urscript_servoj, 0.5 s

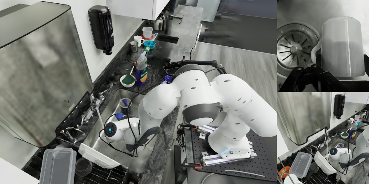R joints 21 51 -16 -108 -14 143 -44, 553 -20 -113, -15 -38 -91, -90 43 -3, 71. Camera 422 471 867, 9 -68 -73, -99 -14 0
servoj([0.3718, 0.8884, -0.2863, -1.8913, -0.2372, 2.5043, -0.7622])
rq_move(49)

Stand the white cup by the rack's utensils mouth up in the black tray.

servoj([0.1526, 0.5907, -0.2334, -2.0248, -0.1521, 2.4532, -1.0563])
rq_move(166)
